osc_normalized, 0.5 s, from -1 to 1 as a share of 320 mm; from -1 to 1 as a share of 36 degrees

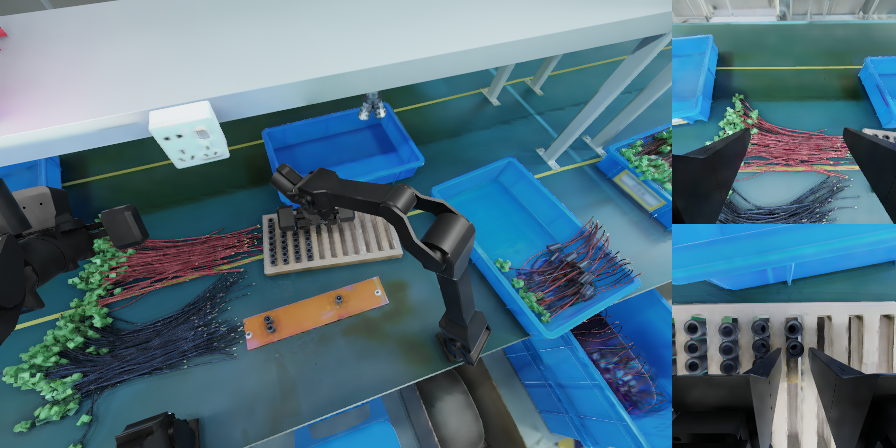R 389 -85 43, 32 -7 -95, -15 -99 2, 24. L 353 299 282, 75 -1 -66, -1 -100 1, 86. Camera 0 -16 715, 47 -15 -87, -30 -95 0

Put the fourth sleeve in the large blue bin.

[0.004, -0.003, -0.012, 0.001, 0.008, 0.018, 0.76, 0.000, 0.000, 0.000, 0.000, 0.000, 0.000, -1.00]
